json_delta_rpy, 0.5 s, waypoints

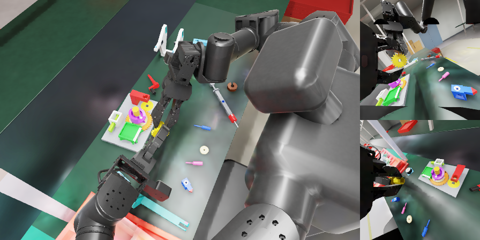R 350 -14 181, 12 54 -83, -77 -48 -42, 26. L 342 9 172, 12 -94 -31, 45 33 -83, 57. Camera 101 321 886, 25 -46 -85, -88 -47 0

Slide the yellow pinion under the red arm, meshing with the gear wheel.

{"right": {"position": {"x": 0.6, "y": -1.0, "z": -0.1}, "rotation": {"roll": 0.0, "pitch": 0.0, "yaw": -0.1}, "grip": 0.00}, "left": {"position": {"x": -0.1, "y": -0.3, "z": 0.1}, "rotation": {"roll": 0.0, "pitch": 0.1, "yaw": 0.0}, "grip": 0.67}}
